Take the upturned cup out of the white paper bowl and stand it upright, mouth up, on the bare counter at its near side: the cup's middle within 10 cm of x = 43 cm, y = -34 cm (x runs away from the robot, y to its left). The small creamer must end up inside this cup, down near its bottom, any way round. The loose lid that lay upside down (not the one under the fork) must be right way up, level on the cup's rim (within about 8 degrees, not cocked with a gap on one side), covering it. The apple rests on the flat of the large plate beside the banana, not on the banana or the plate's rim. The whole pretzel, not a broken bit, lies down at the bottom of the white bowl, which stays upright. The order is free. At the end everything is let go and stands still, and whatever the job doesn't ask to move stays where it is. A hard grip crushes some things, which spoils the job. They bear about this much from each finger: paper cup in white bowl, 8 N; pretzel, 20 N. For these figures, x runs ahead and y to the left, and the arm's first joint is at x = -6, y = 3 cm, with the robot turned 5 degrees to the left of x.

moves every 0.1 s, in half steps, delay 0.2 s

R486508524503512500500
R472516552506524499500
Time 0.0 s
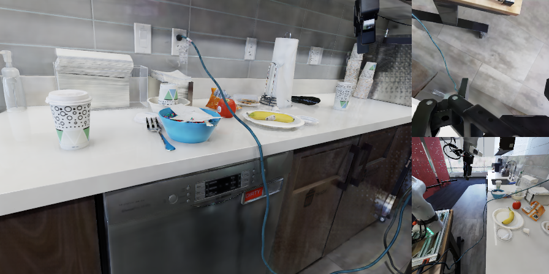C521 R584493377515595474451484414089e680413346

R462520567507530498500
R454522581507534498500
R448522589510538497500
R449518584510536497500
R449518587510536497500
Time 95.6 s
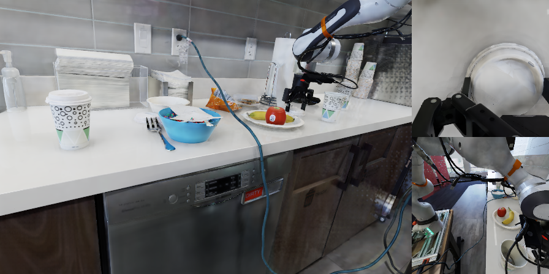C521 R611559518500600500406500467084e647443415

hold
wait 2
R504456498500492500490
R507410495500484500490
R510368490500478500490
R515344481496474499490
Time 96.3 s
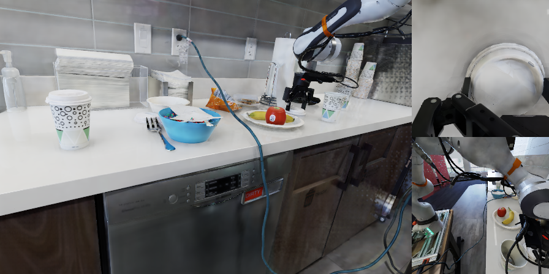C521 R611557518500600501406500465084e647442414

R520340475496468499490
R522348472494464498490
R529390470495458496490
R535428466495452496490
R540468463495448496490
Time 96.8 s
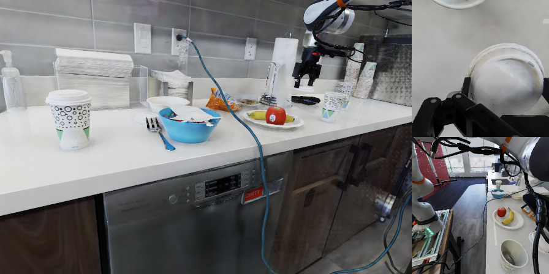C521 R614529516499600502414500448084e651432405

R545492459495446496490
R548500456497446495490
R548498456497446495490
R545494459499446494490
R543492462501446496490
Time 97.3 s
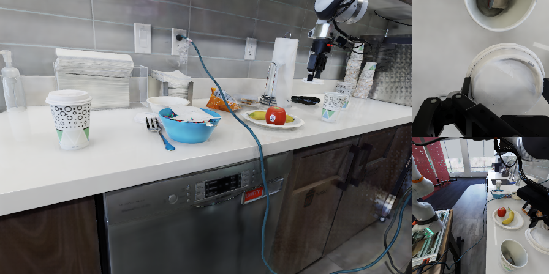C521 R623523510498600500439499421084e656426399

R538492469502444497490
R534494473502444497490
R529496480502444497490
R526498483502446497490
R524500486504446498490
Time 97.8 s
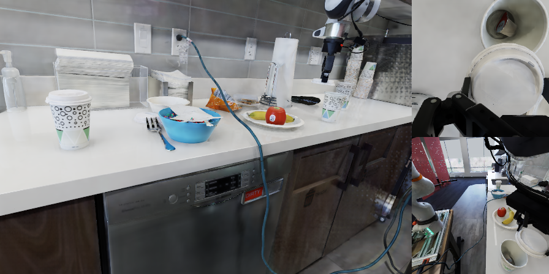C521 R630522504499600498470498405084e659423393

R524500486504446498490
R524498486504444498490
R524498486502444497490
R523496487502446497490
R523496487502446497490
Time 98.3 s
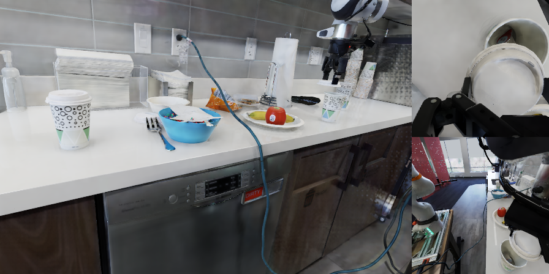C521 R634523500498600498505498400084e661420390

R523496490504446498490
R524496489504444498490
R523500490504444498490
R521502489504444498490
R515510494504458498490
